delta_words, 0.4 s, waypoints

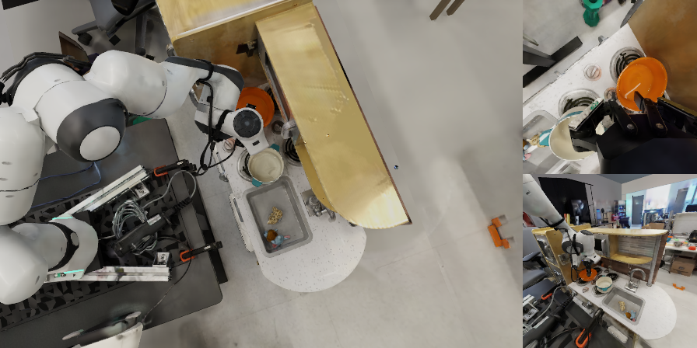R -57 1189 369, -6 96 28, 29 -25 92, 42. Camera 1370, 0 99 17, 100 0 0

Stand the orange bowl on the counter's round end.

R left 6 down 66 away 13 tipnear 1 close 1
